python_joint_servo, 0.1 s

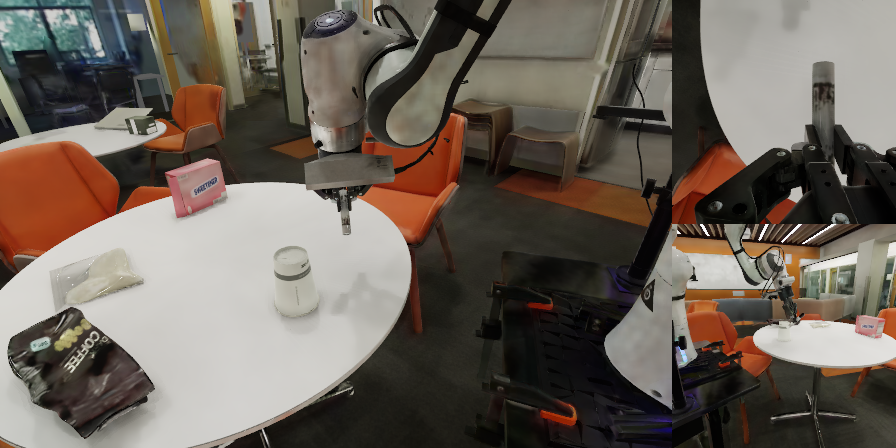R joints 20 9 -32 -139 -37 153 87, 509 -145 152, 12 -37 -92, 92 39 -4, 17. Camera 280 456 463, 33 -81 -48, -93 -35 -5
arm.servo_j([0.349, 0.151, -0.554, -2.431, -0.648, 2.678, 1.519])
arm.gripper.move(0.017)

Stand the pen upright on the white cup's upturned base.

arm.servo_j([0.512, 0.099, -0.560, -2.408, -1.001, 2.477, 1.964])
arm.gripper.move(0.000)
